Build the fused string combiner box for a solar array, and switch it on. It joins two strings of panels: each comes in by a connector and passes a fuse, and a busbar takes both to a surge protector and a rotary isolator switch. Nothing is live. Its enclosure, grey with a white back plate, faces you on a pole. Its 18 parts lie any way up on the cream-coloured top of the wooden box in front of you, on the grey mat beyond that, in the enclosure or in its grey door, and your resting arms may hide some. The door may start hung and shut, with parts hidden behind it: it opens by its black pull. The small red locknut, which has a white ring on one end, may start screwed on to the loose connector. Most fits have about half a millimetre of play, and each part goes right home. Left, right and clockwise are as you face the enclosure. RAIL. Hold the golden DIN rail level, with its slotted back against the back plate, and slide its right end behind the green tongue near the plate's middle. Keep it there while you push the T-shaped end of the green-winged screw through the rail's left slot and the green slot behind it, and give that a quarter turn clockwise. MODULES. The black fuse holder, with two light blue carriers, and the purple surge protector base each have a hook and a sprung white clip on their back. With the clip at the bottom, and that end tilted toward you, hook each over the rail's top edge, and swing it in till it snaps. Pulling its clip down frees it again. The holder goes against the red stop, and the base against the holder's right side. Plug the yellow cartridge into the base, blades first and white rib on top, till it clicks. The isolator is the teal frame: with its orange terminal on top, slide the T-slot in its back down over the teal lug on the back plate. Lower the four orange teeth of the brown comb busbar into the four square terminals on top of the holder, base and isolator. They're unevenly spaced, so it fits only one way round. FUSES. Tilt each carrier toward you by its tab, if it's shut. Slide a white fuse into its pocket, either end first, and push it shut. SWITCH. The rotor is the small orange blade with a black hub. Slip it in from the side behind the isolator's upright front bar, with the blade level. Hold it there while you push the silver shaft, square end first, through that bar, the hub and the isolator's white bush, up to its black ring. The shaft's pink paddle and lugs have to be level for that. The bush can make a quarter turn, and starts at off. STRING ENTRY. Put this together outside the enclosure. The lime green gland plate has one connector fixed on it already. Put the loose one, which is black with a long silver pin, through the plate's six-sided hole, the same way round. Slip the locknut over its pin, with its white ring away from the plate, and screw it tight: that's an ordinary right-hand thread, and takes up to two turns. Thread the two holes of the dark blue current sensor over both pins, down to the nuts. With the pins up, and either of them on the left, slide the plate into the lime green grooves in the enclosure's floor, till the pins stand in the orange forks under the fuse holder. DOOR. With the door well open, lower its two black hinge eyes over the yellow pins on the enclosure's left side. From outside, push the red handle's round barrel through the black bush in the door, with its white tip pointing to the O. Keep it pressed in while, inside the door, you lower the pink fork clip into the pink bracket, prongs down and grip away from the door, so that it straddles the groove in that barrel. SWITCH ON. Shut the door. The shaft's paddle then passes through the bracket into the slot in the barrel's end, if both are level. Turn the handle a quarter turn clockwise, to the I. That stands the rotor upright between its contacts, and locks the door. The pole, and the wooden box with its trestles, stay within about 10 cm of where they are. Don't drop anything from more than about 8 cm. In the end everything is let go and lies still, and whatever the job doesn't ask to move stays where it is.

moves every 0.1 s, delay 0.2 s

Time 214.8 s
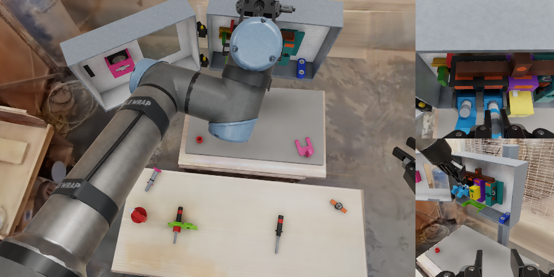C569 R590642300451541577584500554034 L521656365509583556599499485013

L501502503
L501502503
L501501502
L501502502
L501502502
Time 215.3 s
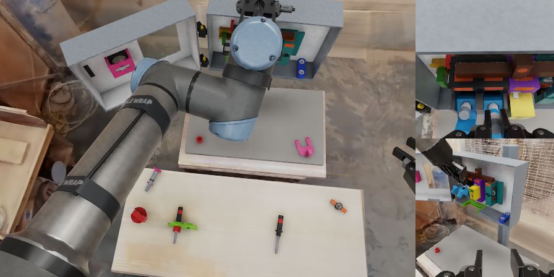C569 R590642300451541577584500554034 L521657366509583556599499485013

L501501502
L501501503
L501502503
L500501502
L500501503
L500501503
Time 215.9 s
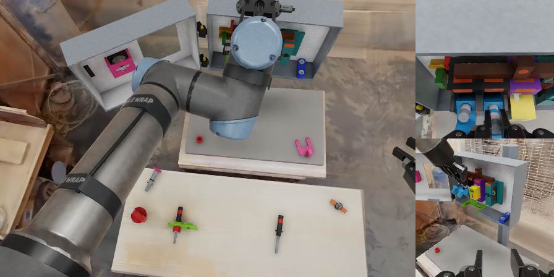C569 R590642300451541577584500554034 L521657367509583556599499485013

L500501502
L501501503
L501502503
L501501502
L501501503
L501501503
